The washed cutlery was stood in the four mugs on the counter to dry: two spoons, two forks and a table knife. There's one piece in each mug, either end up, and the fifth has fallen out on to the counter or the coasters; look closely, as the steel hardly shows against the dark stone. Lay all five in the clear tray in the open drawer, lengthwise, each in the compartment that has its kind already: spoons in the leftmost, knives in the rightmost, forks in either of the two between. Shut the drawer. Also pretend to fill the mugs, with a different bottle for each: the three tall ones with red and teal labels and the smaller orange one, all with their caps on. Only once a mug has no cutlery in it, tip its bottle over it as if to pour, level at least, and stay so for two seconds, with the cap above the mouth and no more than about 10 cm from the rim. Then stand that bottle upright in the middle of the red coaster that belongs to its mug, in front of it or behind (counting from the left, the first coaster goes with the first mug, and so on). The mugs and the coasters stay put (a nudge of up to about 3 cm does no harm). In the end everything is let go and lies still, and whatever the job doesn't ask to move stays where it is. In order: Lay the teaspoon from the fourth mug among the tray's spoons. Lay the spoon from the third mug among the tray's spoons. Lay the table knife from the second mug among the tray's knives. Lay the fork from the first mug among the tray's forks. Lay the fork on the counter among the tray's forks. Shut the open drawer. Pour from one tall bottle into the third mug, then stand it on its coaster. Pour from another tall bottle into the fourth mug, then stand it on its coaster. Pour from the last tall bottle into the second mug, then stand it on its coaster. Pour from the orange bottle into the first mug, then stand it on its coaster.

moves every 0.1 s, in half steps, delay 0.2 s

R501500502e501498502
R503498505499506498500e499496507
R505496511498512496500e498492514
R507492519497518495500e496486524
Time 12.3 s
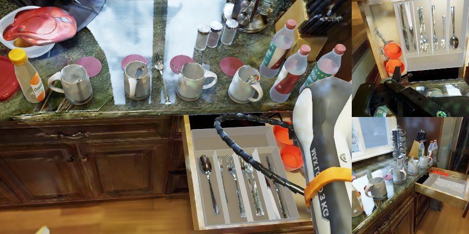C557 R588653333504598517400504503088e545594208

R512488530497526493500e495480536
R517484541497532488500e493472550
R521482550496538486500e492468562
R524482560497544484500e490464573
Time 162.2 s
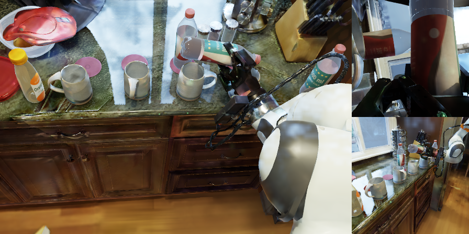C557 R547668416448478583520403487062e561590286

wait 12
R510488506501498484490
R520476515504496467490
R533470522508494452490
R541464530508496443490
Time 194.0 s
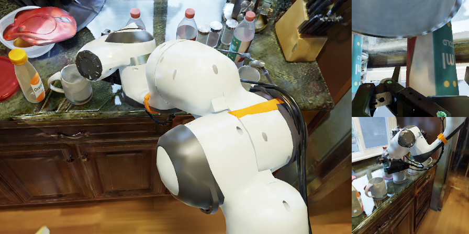C557 R487688442524552582404500528088e529603303

R496504502
R489488476
R482472453
R477454424
R478438402
R469446393498494496500
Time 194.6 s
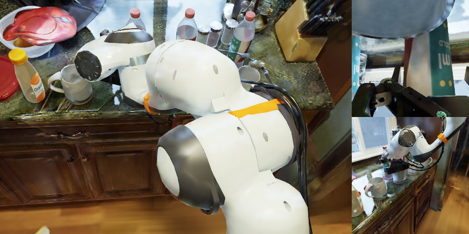C557 R485687441522553582404499527088e529602301

R460460393497488495500
R454480398497482495500
R471490425497486495500
R465496435497478495500
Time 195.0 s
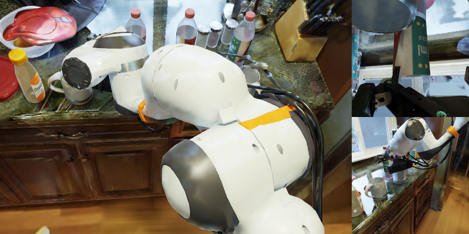C557 R477681429517553583402498521088e530596294

R455496437497472495500
R447496439497468495500
R439494436497466495500
R433490434497462495500
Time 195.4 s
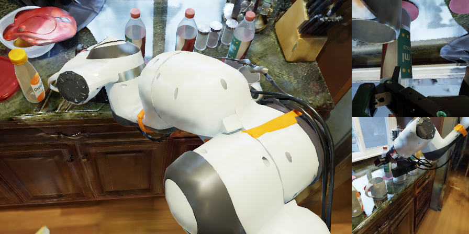C557 R470681422509555583401499512088e531594290

R441490441498466492500
R440490442498464492500
R435490442498462492500
R441490450499464494500
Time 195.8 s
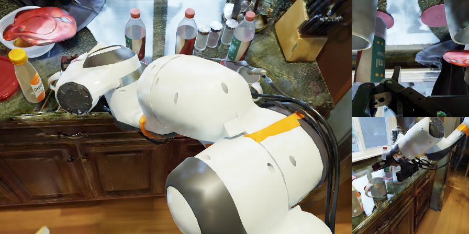C557 R457682413492557582400498492088e531592288

R439490451499464494500
R433490452499462494500
R435490456501466493500
R429490458501466493500
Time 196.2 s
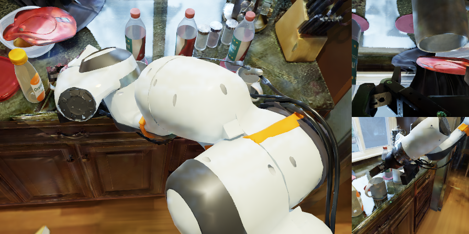C557 R448683406480559578403498476088e531592287

R422490462501464493500
R420492467500464496500
R439494483500474496500
R445500491501478497500
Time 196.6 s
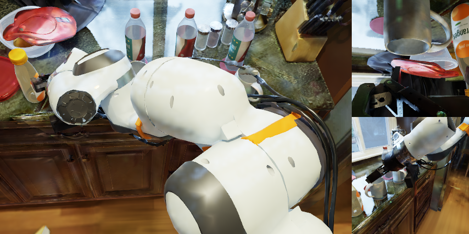C557 R438682398467560573408499460088e531592287

R446500494501482497500
R446500494501484497500
R452500496501486497500
R457500498501488497500
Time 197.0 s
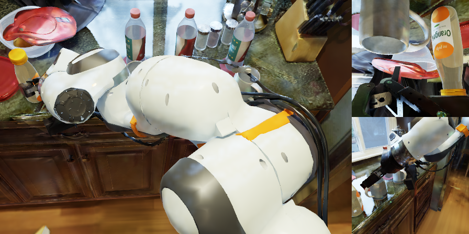C557 R429682394459561567414499449088e529594289

R462498500501490497500
R467498500501492497500
R469496499502492499500
R468496498502492499500
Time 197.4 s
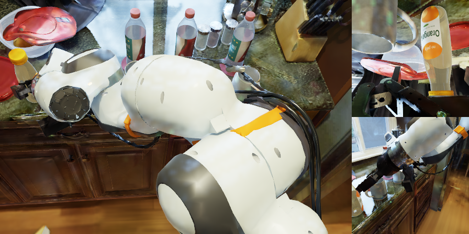C557 R424683393456562565417499444088e528595291

R469496499502492499500
R474498501503494496500
R479498503
R484496503
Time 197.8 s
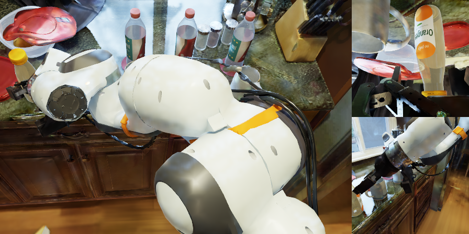C557 R422683392454562564418498442088e527596292

R486496504
R488496503
R490496502
R493498503
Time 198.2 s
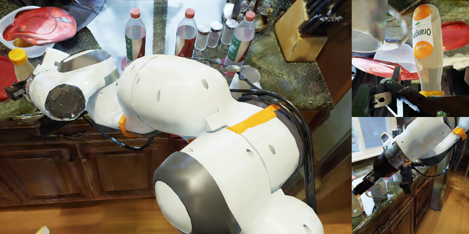C557 R420683392453562563419499441088e527596293

R497500504
hold
R504502503
R504500503
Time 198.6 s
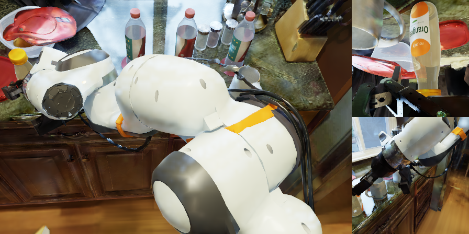C557 R419682392453562563420500440088e527596293

hold
hold
hold
hold
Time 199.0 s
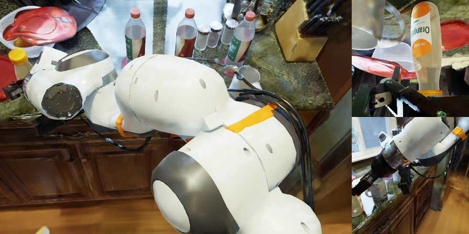C557 R419682392453562563420500441088e527597293

hold
R486518518
R473536537
R469542541
R458554551
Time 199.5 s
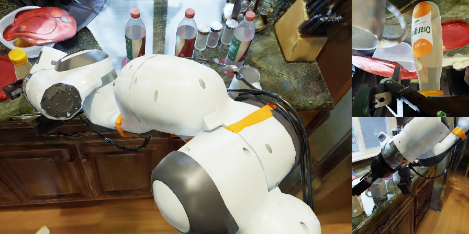C557 R419683393454562564419501441088e526597294

R452560558
R454552557
R458546551
R468528535
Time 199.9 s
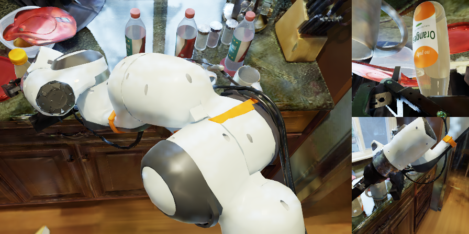C557 R415690400455562564419501442088e523603300

R480512523
R489500510
R496492502
R499492498501498502460
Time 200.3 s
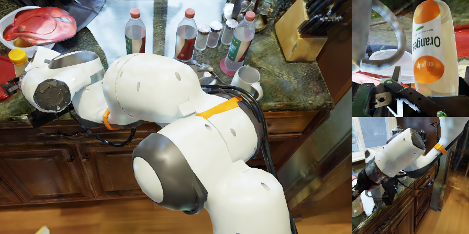C557 R411695404454562563419500441088e520609305

R499494498501498502460
R501496497501498502460
R501496497501498502460
R501496497501498502460
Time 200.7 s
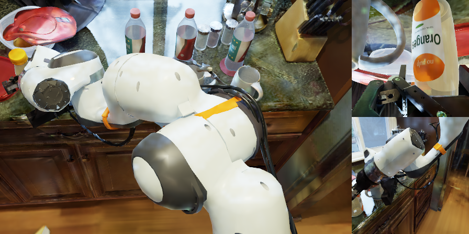C557 R410694405454562564419500441069e519610306

R501496497501498502460
R501496497501498502460
R501496497499500503460
R501496497
